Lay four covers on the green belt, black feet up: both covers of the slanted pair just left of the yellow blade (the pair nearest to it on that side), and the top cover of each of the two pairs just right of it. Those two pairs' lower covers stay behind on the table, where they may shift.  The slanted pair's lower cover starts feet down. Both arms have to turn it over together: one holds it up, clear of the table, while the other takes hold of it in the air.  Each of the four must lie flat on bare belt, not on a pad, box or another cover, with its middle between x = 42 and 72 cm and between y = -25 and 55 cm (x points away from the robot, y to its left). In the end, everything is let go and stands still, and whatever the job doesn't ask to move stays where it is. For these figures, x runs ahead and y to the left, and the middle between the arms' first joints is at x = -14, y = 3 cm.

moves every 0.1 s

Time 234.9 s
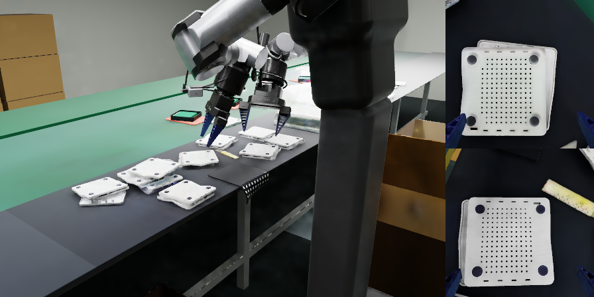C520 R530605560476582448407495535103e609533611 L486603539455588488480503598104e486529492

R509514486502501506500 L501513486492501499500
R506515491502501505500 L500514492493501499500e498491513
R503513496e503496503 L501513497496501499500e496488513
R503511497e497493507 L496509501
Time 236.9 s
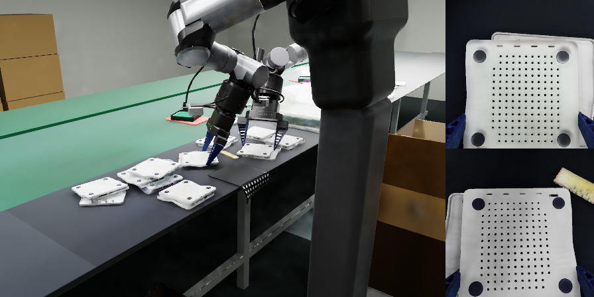C520 R529616558481582446406500533100e599529614 L486614533454588493484500599101e481521492

R500500498500500500490 L500500500500500500490
R500500499500500500491 L500500500500500500490
R500500500500500500491 L500500500500500500490
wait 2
R501488503 L502489501
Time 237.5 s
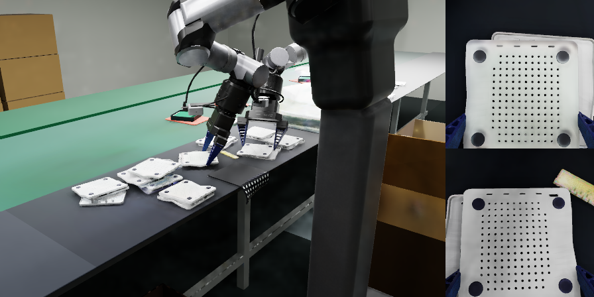C520 R529615558481582446406501533100e599528615 L487613532454588492484500599101e480520492

R501477506 L504478501
R490467517500510501490 L492468508501506500490
R481463526500518501490 L479465512501511500490
R467475536501525501490 L459476517501514501490
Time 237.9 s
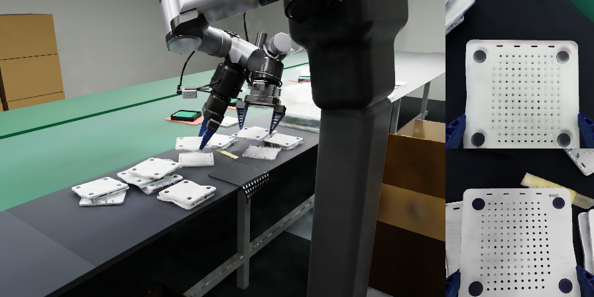C520 R524603566472582450414501551100e602523619 L481602536454589498495500600101e476512489

R456487540501530501490 L448490520501517500490
R456496541501531501490 L439498518501518501490
R457499537501531501490 L439501517501519501490
R458500532500531501490 L438502516500520501490
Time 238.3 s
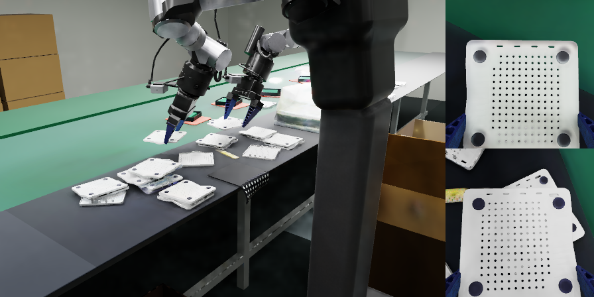C520 R507602584452583471447500585100e600523618 L457601545456589513525499597101e473504483

R458499532500531501490 L438502517500520501490e498498487
R458500533500531501490 L439506516501517501490e501506494
R457500533500531501490 L442511515501515500490
R457504534501530501490e467517475 L453519512500512500490
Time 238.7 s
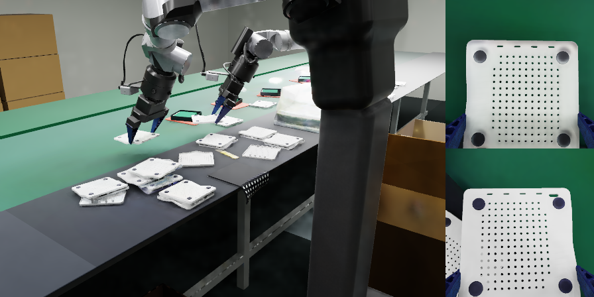C520 R490602600444582497492498600100e590528612 L434605552461588525551498586101e473505482

R456507535501530500490e460514470 L462525511501509501490
R463518530499526500490 L476528506500506501490
R469525525500521501490 L485527502500502501490
R482530516500514499490 L493520502
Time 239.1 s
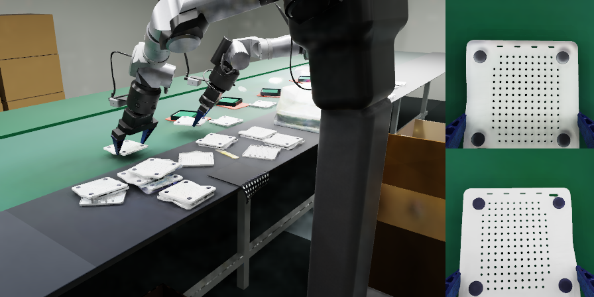C520 R476610612446582517527498596100e575532601 L426615556462588529558498581101e477513489

R488528508500507499490 L496514500
R494520504500503500490 L497506500
R497514501 L500502501
R497506498
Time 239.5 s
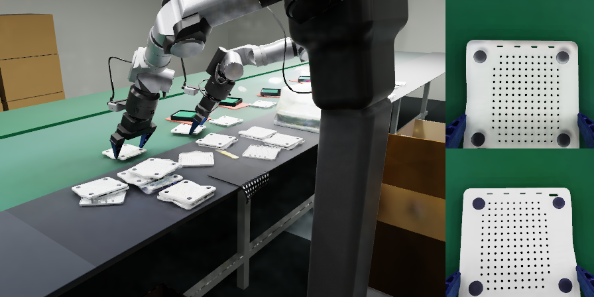C520 R474618615447582520532497595100e569532595 L425617556462588529558498582101e478515491

R498501496
R497499495
R497500496
R498500496
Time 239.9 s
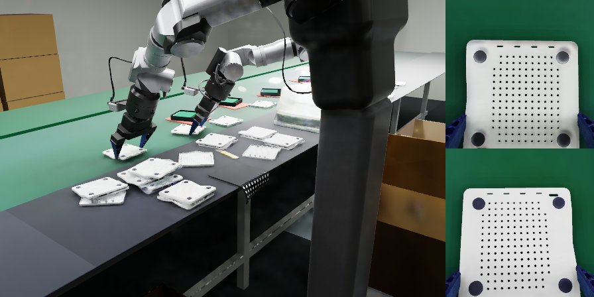C520 R474618615447582520532497595100e569532595 L425618556462588529558498582101e478515491

R498499495
R498500496
R499501498
hold
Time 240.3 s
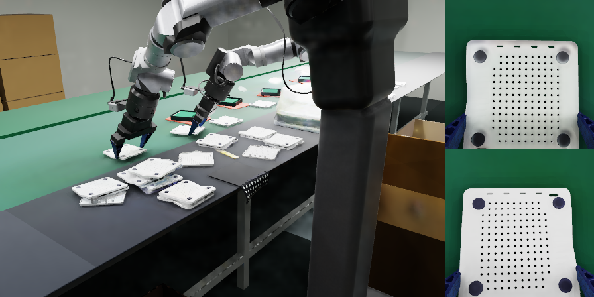C520 R474618614447582520531498595100e569532594 L425618556462588529558498581101e478516491

hold
hold
hold
R500500500500500500514 L500500500500500500514
hold
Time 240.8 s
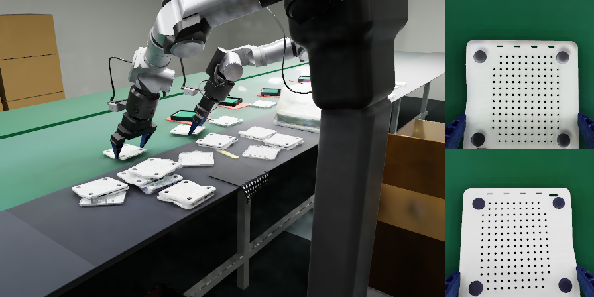C520 R473618614447582520531498595101e569532594 L425618556462588529558498581101e478515491

R500499500 L500499500
L500498500
R504489499 L503487497
R507479499 L506476495
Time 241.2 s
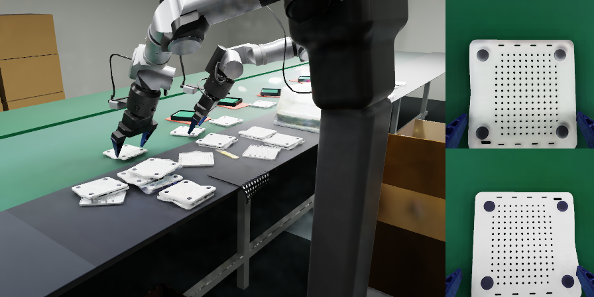C520 R474615612447582519531498595102e571532596 L426614555462588529557498582102e476512488

R511470502500491502500 L518465497500510500500
R513465502500483504500 L530459500501520500500
R514467506500480505500 L542465506502528501500
R513470505499478505500 L553474513503533501500
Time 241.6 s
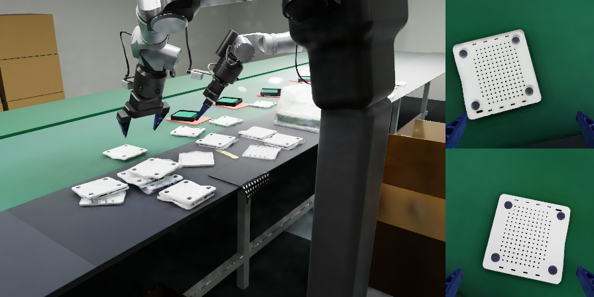C520 R478602612439579503505500600102e582529608 L439599556472587541580498560102e471501476

R514474511500482505500 L556485516503533500500e499493481
R514476515500487504500 L551492517503532500500e500499490
R513483514500494501500 L550496517503532500500
R510487515 L548495516503532501500
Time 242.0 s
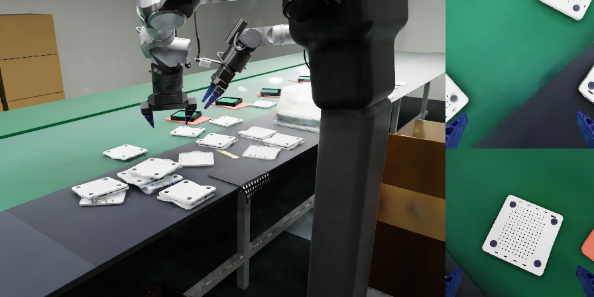C520 R483594615436577492489500599102e589524615 L458596562492585552598497520102e471499473

R506494507 L549496516503532501500
R504498505 L550497517503531501500
R503500504 L549506516502528501500
R503500505 L547513516502526501500
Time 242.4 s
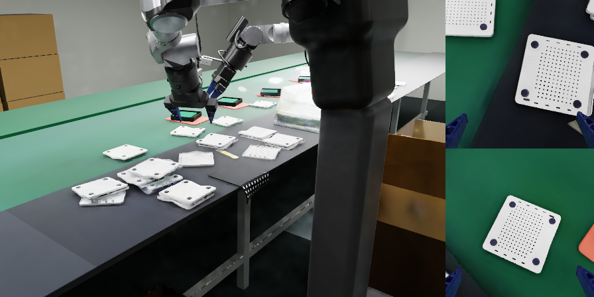C520 R483592616436576492488500599102e590524616 L482597570518583553595500468102e472502478

R503500505 L536521510501520500500e508528513
R503500505 L524525506501514500500e509530510
R502501503 L514523503500506499500
L508518502
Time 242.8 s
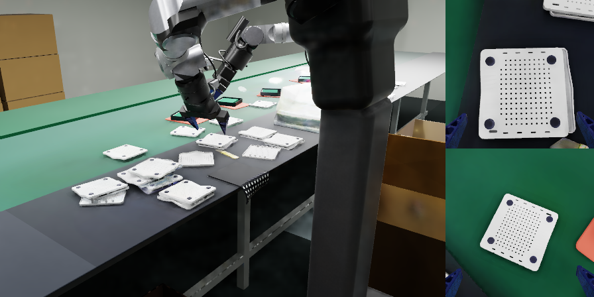C520 R484592617436577493489500599102e591523616 L492605573528582550588500452102e475511483

L502509500
L501503499
hold
hold
L502502500502499504500
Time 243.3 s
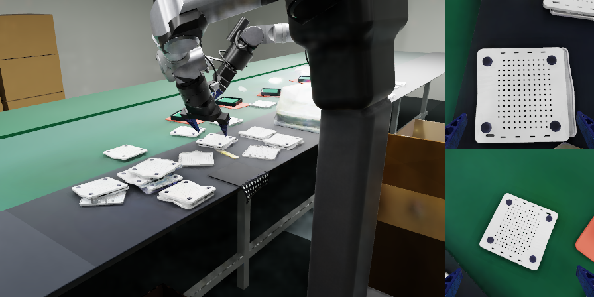C520 R484592617436577493489500599102e591523616 L492607573526582551588501453102e475512483

L504504500504499507500
L508503498503501506500
L506503499503501505500
L503505500502501503500
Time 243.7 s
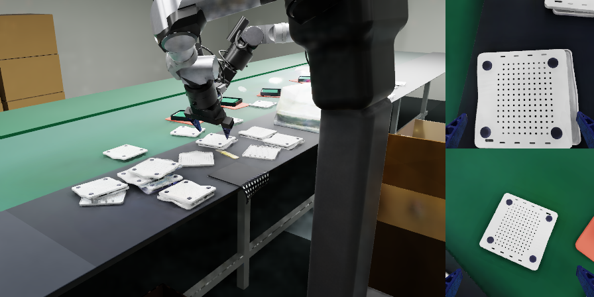C520 R484592617436577493489500599102e591523616 L494608574519581555588511453102e475512483

L502510498
L501510499
L500508499
L499507500
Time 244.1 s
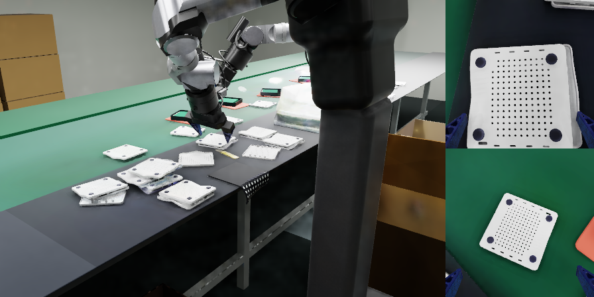C520 R484592617436577493489500599102e591523616 L494612573519581555587511453102e475513483

L499506500
L498504500
L497502501
L496500502
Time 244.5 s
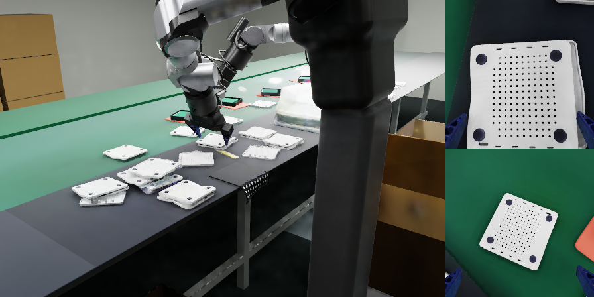C520 R484592617436577493489500599102e591523616 L493613574519581555587511453102e476514484

L496500503
L497501502499501498500
L498502502498502496500
L496502502497501496500
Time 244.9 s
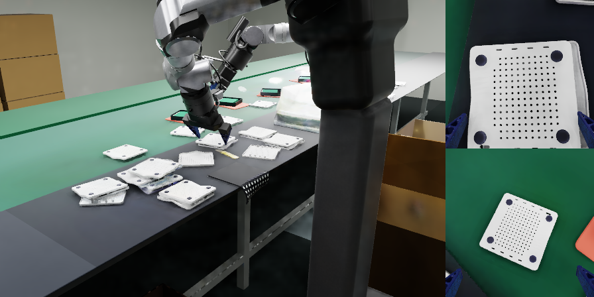C520 R484592617436577493489500599102e591523616 L493613574523582553587508451102e476514486

L496502502497500495500
L497503501497500496500
L496503501498500496500
L498502501499501498487e504509500
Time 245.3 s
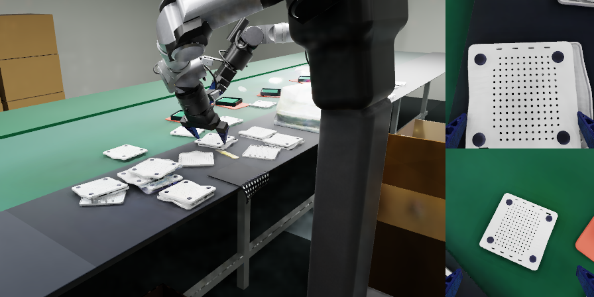C520 R484592617436577493489500599102e591523616 L491614575529582549586500449101e478517488

L498501500499500500487
L500500501500499500490
L500500500500500500490
L500500500500500500490
